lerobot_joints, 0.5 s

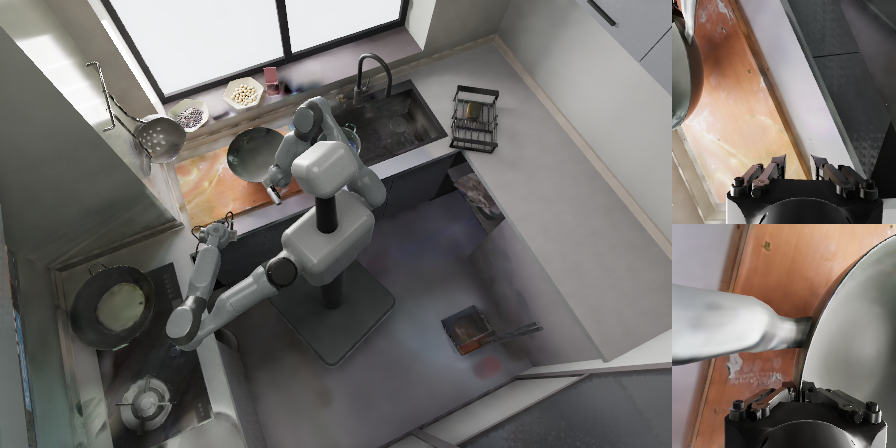R joints 58 85 -124 109 104 -37 23, 509 -130 104, 47 -20 -86, 87 -6 49, 7. L joints 124 9 -83 -131 18 9 51, 419 240 212, 48 -21 -85, -58 65 -49, 29. Camera -395 335 1776, 28 -27 -92, -69 -72 0
{"right_j1.pos": 58.0, "right_j2.pos": 84.7, "right_j3.pos": -124.2, "right_j4.pos": 108.5, "right_j5.pos": 104.3, "right_j6.pos": -36.6, "right_j7.pos": 22.7, "right_grip.pos": 7, "left_j1.pos": 124.5, "left_j2.pos": 8.9, "left_j3.pos": -82.8, "left_j4.pos": -131.0, "left_j5.pos": 18.0, "left_j6.pos": 8.7, "left_j7.pos": 51.0, "left_grip.pos": 33}

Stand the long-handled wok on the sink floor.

{"right_j1.pos": 60.0, "right_j2.pos": 83.5, "right_j3.pos": -124.2, "right_j4.pos": 110.2, "right_j5.pos": 106.1, "right_j6.pos": -37.1, "right_j7.pos": 23.5, "right_grip.pos": 0, "left_j1.pos": 124.5, "left_j2.pos": 8.9, "left_j3.pos": -82.8, "left_j4.pos": -131.0, "left_j5.pos": 18.0, "left_j6.pos": 8.7, "left_j7.pos": 51.0, "left_grip.pos": 34}
